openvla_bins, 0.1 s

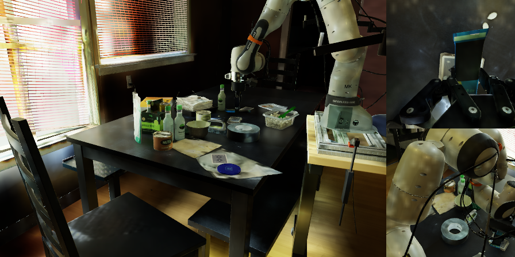R 249 -101 1573, 3 95 32, -25 31 -92, 43. Camera 478, 0 -95 -32

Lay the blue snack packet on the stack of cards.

128 128 128 128 128 128 70
